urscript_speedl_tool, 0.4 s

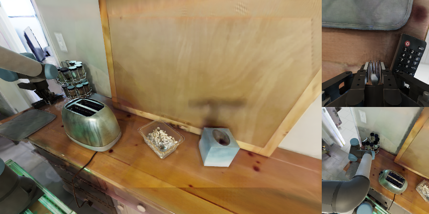R -711 505 723, 0 100 1, -97 0 24, 19. Camera 533, 3 57 82, 100 -5 0

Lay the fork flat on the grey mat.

speedl(in_tool([0.033, 0.000, -0.015, 0.00, 0.00, 0.00]), a=5)
rq_move(255)
